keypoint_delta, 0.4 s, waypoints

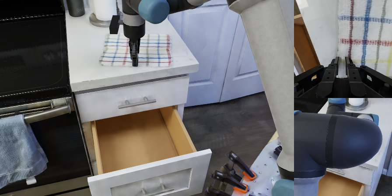R -44 560 846, 0 100 0, 3 0 100, 13. Camera 584, 0 66 75, 100 0 0

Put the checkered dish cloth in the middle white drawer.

R500500498502500510501501484
